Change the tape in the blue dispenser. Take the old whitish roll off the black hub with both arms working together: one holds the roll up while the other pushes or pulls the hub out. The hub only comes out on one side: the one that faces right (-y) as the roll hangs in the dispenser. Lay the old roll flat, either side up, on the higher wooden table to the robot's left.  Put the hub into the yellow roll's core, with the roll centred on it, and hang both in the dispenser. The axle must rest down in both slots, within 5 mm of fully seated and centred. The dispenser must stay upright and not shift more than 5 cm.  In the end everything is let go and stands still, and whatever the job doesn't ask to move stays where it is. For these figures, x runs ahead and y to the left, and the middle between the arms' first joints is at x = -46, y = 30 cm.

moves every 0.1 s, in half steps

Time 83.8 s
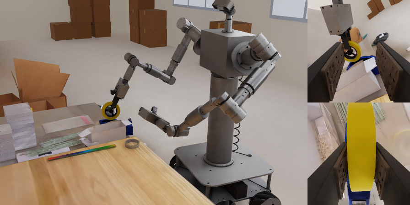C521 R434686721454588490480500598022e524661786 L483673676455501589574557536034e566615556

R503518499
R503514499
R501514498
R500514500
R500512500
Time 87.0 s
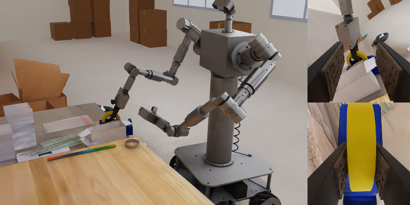C521 R434701721454588490480500598022e529663789 L483673676455501589574557536034e566615556

R502510501
R502510501
R500510500
R498508499
R500508500
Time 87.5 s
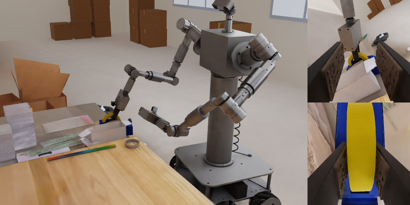C521 R434704721455589491480500598022e529663790 L483673676455501589574557536034e566615556

R500508500
R500506500
R500504500
R500506500
R500506500
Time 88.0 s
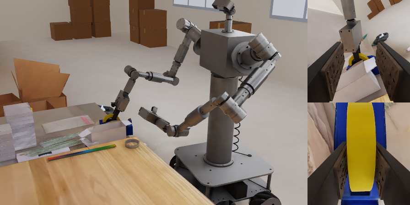C521 R434705721455589491480500598022e530664790 L483673676455501589574557536034e566615556

R500506500
R500508500
R500508500
R500506500
R500506500
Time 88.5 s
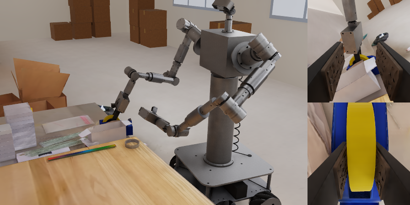C521 R434707721455589491480500598022e530664790 L483673676455501589574557536034e566615556

hold
hold
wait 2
R500500500500500500521
R500500500500500500521
R500500500500500500520
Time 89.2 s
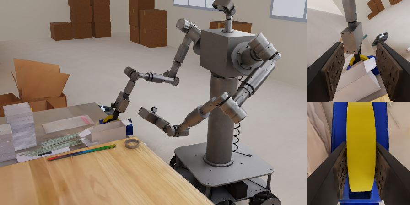C521 R434707721455589491480500598023e530664790 L483673676455501589574557536034e566615556

R500500500500500500520
R500500500500500500520
R500500500500500500520
R500500500500500500520
R500500500500500500520
R500500500500500500520
R500496500500500500520
R500492500500500500520
R500494500500500500520
R500498500500500500520
R500500500500500500520
R500498500500500500520
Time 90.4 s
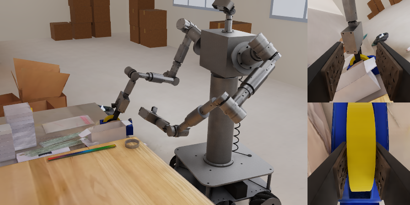C521 R434707721455589491480500598023e530664790 L483673676455501589574557536034e566615556

R500498500500500500496
hold
hold
hold
hold
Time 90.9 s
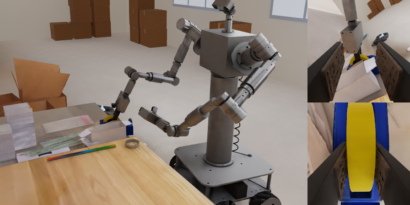C521 R434706721455589491480500598022e530664790 L483673676455501589574557536034e566615556

hold
hold
R500498500
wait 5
R500498500500500500521
R500498500500500500521
R502502501500500500507
hold
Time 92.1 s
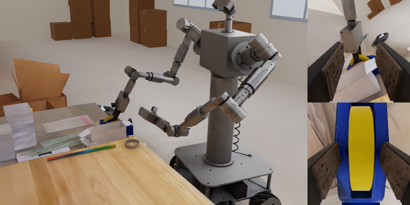C521 R434706721454589490480500598043e530664790 L483673676455501589574557536034e566615556

hold
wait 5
R504482501e499500497
R518442502e498498495
R536404507e496498492
R546386513e497498490
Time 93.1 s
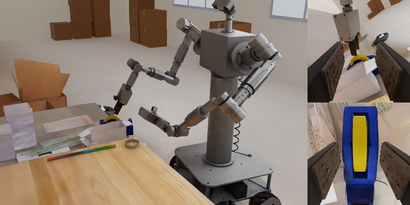C521 R439691722454588490480500598043e530663789 L483673676455501589574557536034e566615556

R549396516e497498490
R536432513e498498493
R515474506e499500497
R502496501
hold
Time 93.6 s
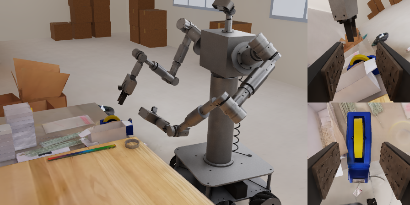C521 R445679724454588490480500598043e529663788 L483673676455501589574557536034e566615556

hold
hold
hold
hold
hold
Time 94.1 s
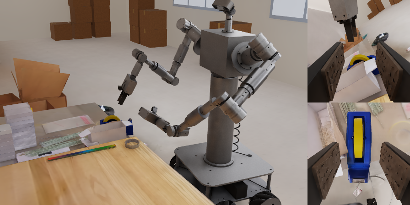C521 R445680724454588490480500598043e529663788 L483673676455501589574557536034e566615556

hold
hold
hold
hold
hold
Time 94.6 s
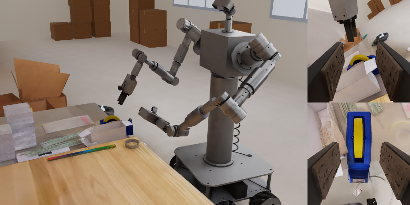C521 R445680724454588490480500598043e529663788 L483673676455501589574557536034e566615556

done
